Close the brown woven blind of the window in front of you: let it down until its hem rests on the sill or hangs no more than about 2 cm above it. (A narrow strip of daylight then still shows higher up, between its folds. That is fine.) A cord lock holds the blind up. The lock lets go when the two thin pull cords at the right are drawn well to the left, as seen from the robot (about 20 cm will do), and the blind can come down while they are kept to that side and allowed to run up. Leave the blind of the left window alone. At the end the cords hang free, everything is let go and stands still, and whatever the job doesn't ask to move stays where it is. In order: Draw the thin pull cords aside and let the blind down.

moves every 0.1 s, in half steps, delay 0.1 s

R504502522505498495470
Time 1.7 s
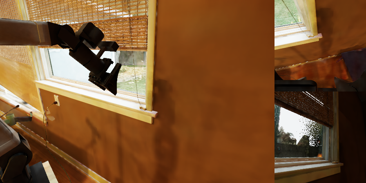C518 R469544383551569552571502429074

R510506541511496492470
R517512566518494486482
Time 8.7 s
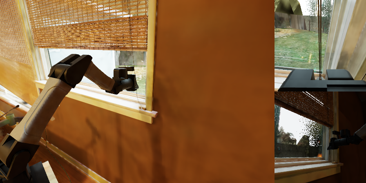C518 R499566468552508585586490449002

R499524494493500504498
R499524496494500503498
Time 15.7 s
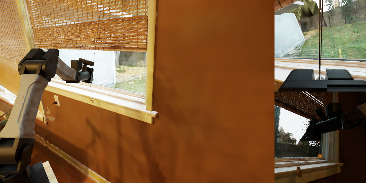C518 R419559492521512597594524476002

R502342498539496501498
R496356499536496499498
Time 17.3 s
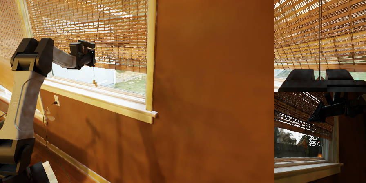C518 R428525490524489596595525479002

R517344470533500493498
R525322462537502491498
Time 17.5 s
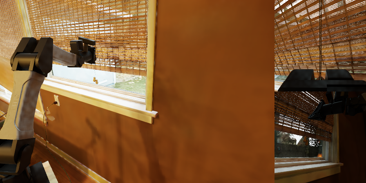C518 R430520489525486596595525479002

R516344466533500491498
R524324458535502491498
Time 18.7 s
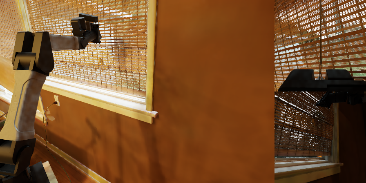C518 R442486482529467590595521477002

R507398462521500492498
R502414467519500492498
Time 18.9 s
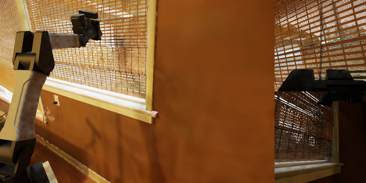C518 R444481481529465589595520477002

R497434474515498495498
R492446479513498495498
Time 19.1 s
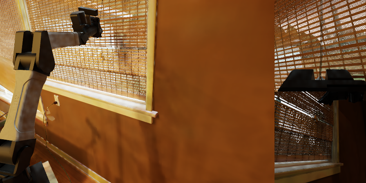C518 R444480481529463588595519476002

R492446479513498495498
R492446479513498495498
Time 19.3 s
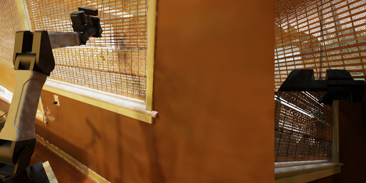C518 R444480480529463588595519476002

R494450479511498496498
R494456481510498498498
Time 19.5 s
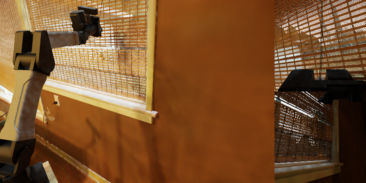C518 R444478480528462588596519477002

R495466485508498498498
R497474486508498498498
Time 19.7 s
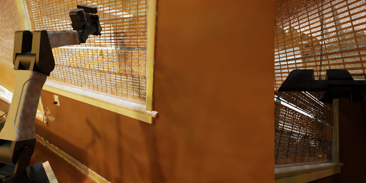C518 R443476479528461588596518478002

R500480490
R501488494
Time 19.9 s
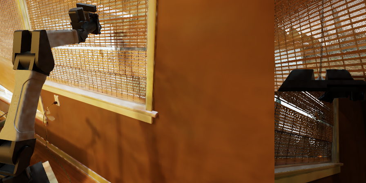C518 R443474478527459587596518479002

R502496498
hold
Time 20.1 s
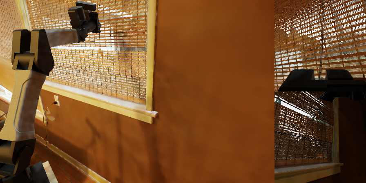C518 R443473478527458587596518479002

R500506502
R500506502
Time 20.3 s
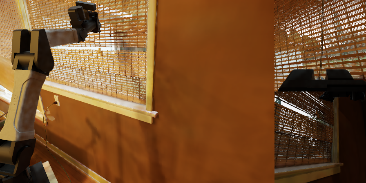C518 R443473478527458587596518479002

R501506504
R501506504
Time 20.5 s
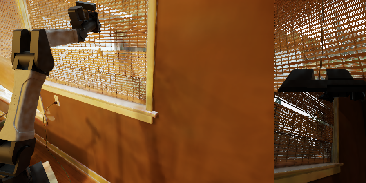C518 R443473478527458586596518479002

R500506502
R500506502
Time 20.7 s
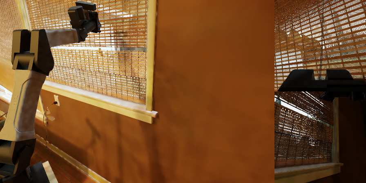C518 R443473478527457586596518479002

R500506502
R500506502
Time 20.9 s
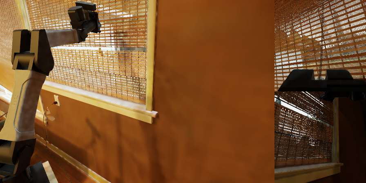C518 R443472478527457586596518479002

R500506502
R520510498495506497498
R540514494495510495498
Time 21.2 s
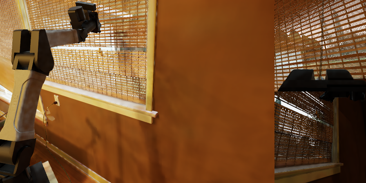C518 R443473478527457586596518479002

R567518489492516489498
R584520483491520485498
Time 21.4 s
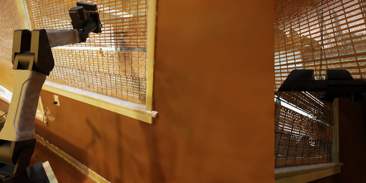C518 R448473477529457586596517476002

R567516487493516485498
R567512487493516483498
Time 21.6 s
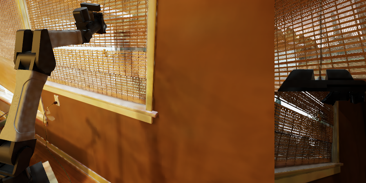C518 R456475475533458584594514470002

R565510487490516482498
R553510492493514485498
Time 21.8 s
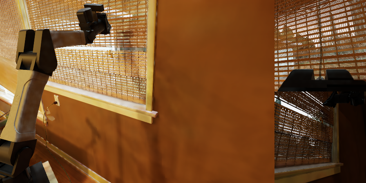C518 R460475474534458584594510467002

R551508492493514487498
R552506494493512487498
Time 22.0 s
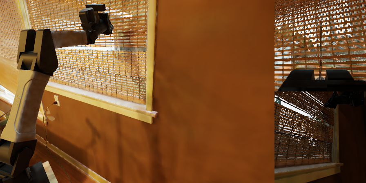C518 R464476472536458584593507463002

R535504499496508489518
R523504504496506493518
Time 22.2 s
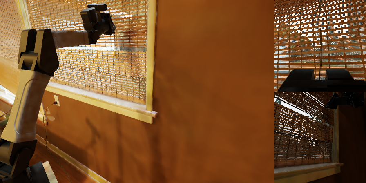C518 R467476471537459583592504461003

R509504506499504494517
R504502509
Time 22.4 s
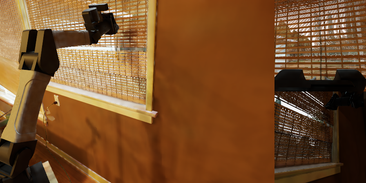C518 R468476471538459583592503460021

R502500508
R502500508
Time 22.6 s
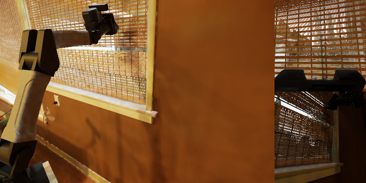C518 R468477471538460583592503460021

R502498508
R493500487494500501540
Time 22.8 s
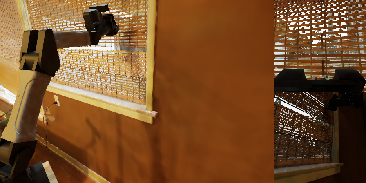C518 R469478472538460584591502460021

R485504466489500504540
R474518442478500511540
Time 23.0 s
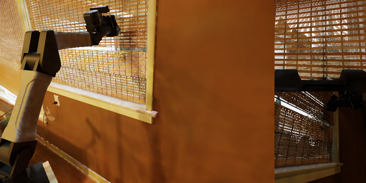C518 R469480473538463585591501460054

R464524419468500514519
R466506419474500511505
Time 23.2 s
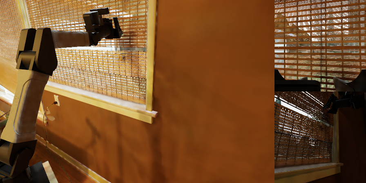C518 R467485469539472588591501459073

R465504415474502513500
R463522418469502516500
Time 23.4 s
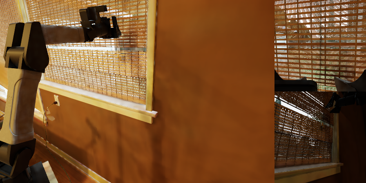C518 R465483463540477589591501459073

R468544431467502517500
R466560431461502518500
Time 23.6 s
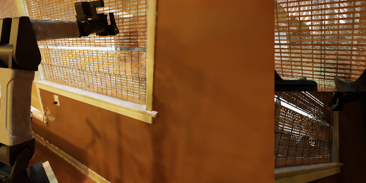C518 R463484457540484590592500460073

R468572429459502520500
R470566432461502520500
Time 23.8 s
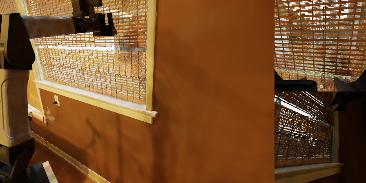C518 R460488454540494592592499460073

R470560432465504519500
R473548436471504516500
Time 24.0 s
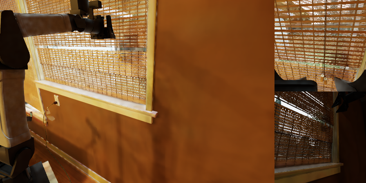C518 R459492450540504592592499460073

R474544440474504515500
R477538445478504512500
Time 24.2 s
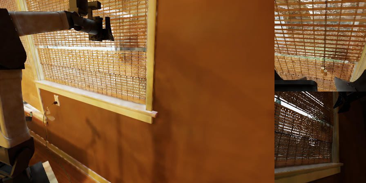C518 R457495447539511591592499460073

R480532451482504512500
R483526456484504511500
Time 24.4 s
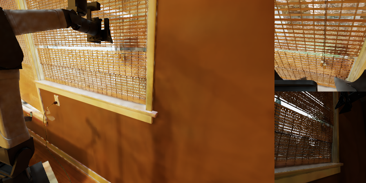C518 R456498444539516591592499460073

R484522460487504509500
R484516462489504508500
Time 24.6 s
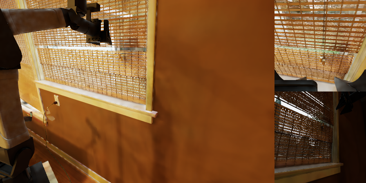C518 R456500443539520590592499460073

R485510464491504508500
R487506464493504507500
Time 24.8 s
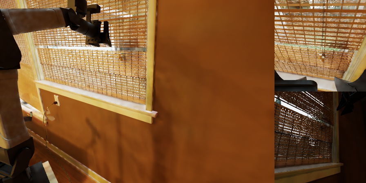C518 R455502442539523589592499461073

R487504466493504507500
R488498470497506505500
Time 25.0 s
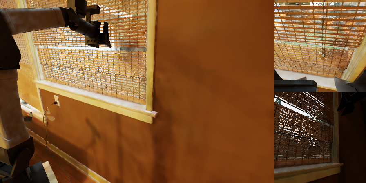C518 R455503441538526589592499461073

R490492471499504504500
R491486475
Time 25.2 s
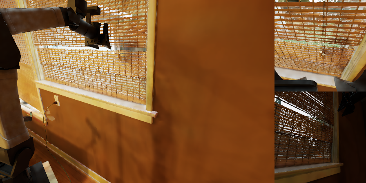C518 R454504440538528588592499460073

R493484475502504502500
R493482477504504501500
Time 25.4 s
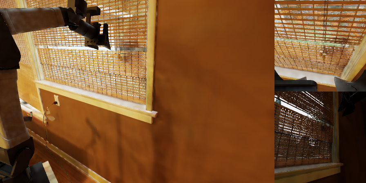C518 R454505440538528588592499461073

R493480477504504501500
R494482481504504501500
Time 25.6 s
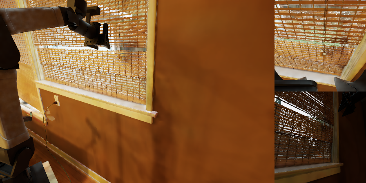C518 R454503439539527588592499460073

R496494489
R498508498
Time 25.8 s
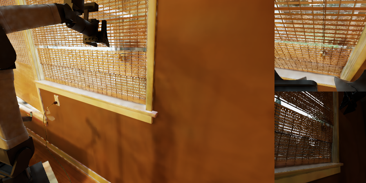C518 R453500437540525588591500459073

R501518504
R503518506
